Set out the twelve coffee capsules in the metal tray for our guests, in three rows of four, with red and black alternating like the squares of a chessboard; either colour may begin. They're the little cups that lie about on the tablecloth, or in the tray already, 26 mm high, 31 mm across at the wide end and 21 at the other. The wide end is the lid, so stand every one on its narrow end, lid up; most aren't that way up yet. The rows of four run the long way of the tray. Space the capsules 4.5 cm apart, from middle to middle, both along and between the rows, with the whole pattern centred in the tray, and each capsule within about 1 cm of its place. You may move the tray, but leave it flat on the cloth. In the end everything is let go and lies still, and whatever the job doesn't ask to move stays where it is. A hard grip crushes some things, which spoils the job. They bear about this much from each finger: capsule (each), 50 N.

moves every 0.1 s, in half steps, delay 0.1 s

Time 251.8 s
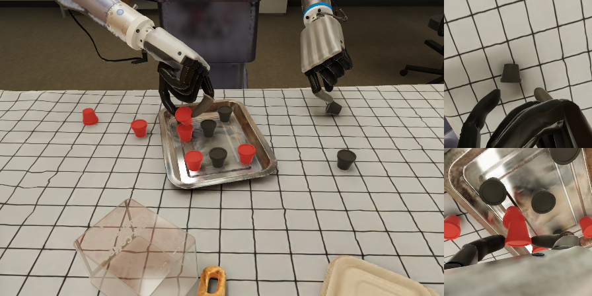C538 R486579370502595468597490476029e409489410 L556582397513599496473499404038e587505432

R564498467471470519490 L506500504
R547500476479478513490
R533500485486484507490
R514500495494492504490
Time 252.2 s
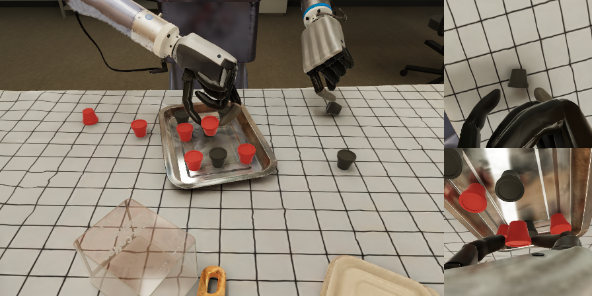C538 R496579364499588452600498495029e419489406 L557582399515599496474500403038e586507433

R506498498
hold
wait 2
R500498500498490500490 L502522500500498500500
R500498500498482500490 L502544500
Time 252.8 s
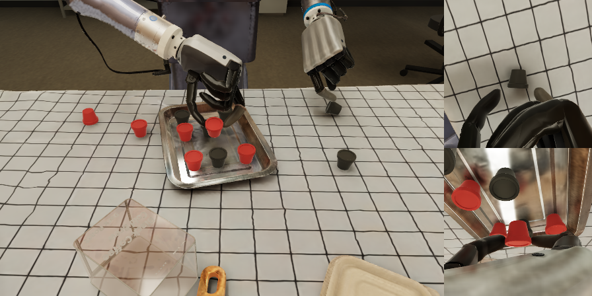C538 R498579363500587451600499499029e422489405 L558582398516599495474499403039e586507433

R500494498496480502490 L498546504
R500494498498482500490 L498536504
R500516498498490500490 L498522502502498500484
R502542500 L498512504502498500484
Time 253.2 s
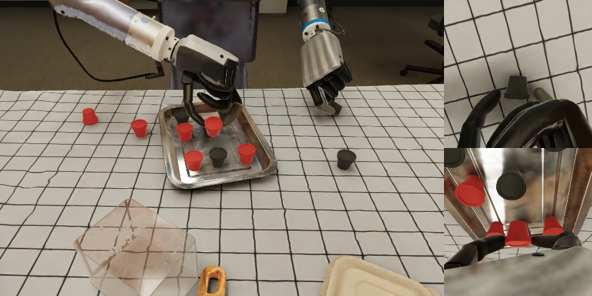C538 R497579363505587451600499510029e424488405 L558589398516599495475499403039e584510435

R504546508 L498504502502500500478
R502534504 L498502500502500500485
R502516502500500498514 L498490500500500500486
R502508504500498498507 L498478502500500502486
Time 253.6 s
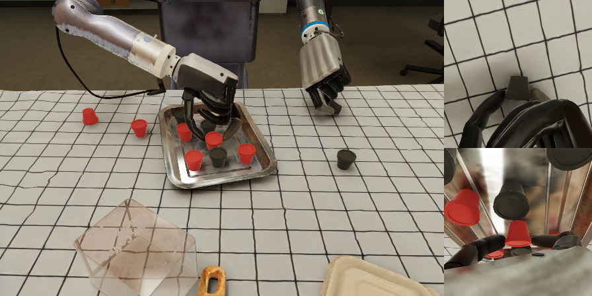C538 R498587363506587450599500511029e426495407 L558590399517599496475500403029e584510435

R502502502500500500510 L494458496504500510486
R500502502500500500509 L488446489505502518490
R500488500502500500505 L477462479509504530490
R500472498 L465484474512508541490
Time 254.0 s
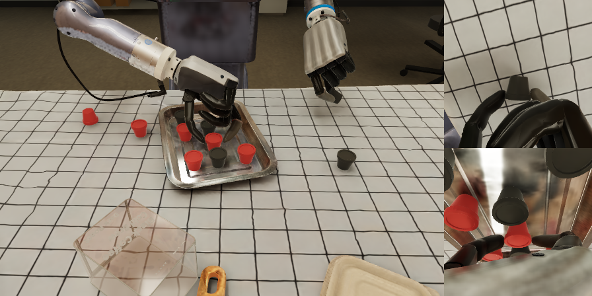C538 R498587364506587451599500512032e426495407 L556583398506600499475501403029e589502432

R480456505496506500509 L449490466516510545490
R460446510494512500509 L438490459516510547490
R427466521496520500506 L420490448516510549490
R407488526492526502500 L414494442516510547490
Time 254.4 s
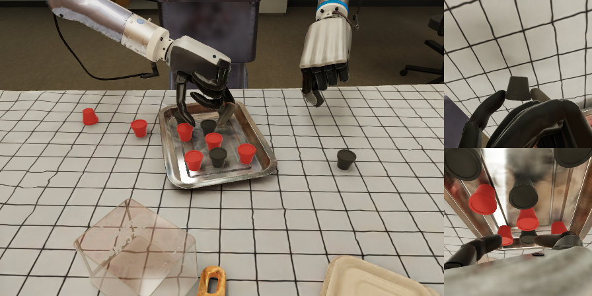C538 R492579366504584447600501508037e418489407 L544581391470595511470502405029e593487428

R388504537492532502500 L397492433516512547490
R384504541492534500500 L389494431516512549490
R380506541492534500500 L385496433514510545490
R378508541492534500500 L391500439512510539490
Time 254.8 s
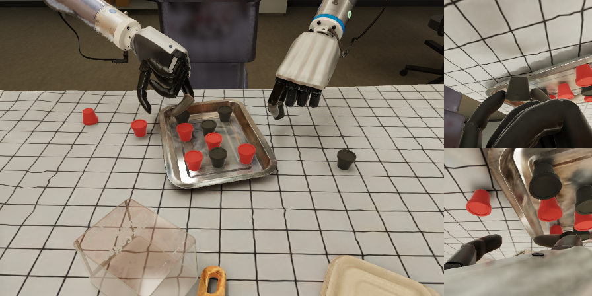C538 R471579373491579440599502488037e400491416 L524580377439575524465502406029e590484424

R378510543490534500500 L412498452509508528490
R380512543488532501500 L437500467503508516490
R396514541490528500500 L467500487502504508490
R406514538490526500500 L488500497
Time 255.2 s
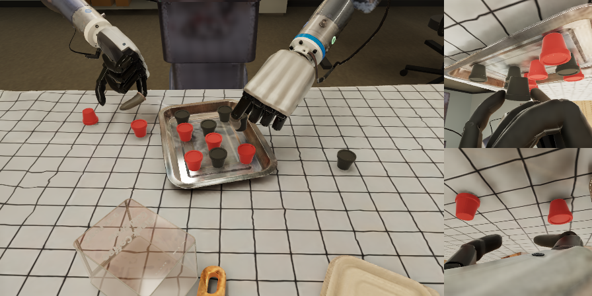C538 R446581381476574437594501466037e388498430 L508579368427561531462500408029e584491420

R433510527492518502500
R455508520496512500500
R480500509498506500500
R494500504
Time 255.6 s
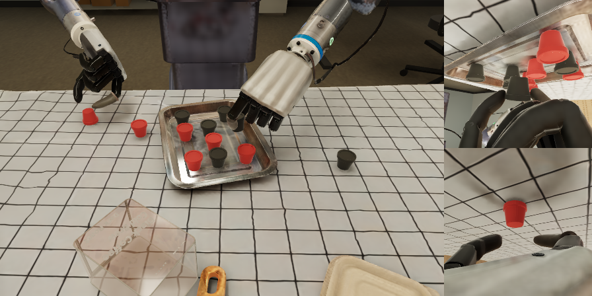C538 R434582386468571437590500455037e385502440 L508579368427561531461500408029e584491420

hold
hold
hold
R498522500 L500520498
R498542500 L502542498
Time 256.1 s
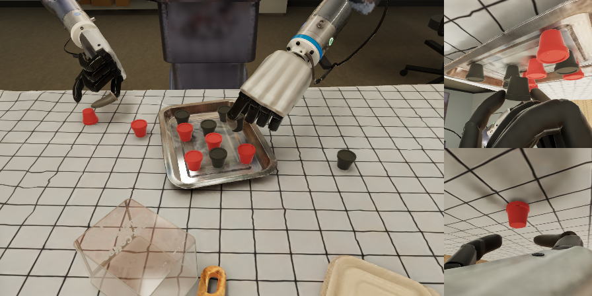C538 R433583386468571437589500455037e385503440 L507580367427560531461500408029e583492420

R502540502 L502544504
R504530502 L502534504
R504518500498500498485 L500518502498502500514
R504508502498500498485 L502508502498502498508
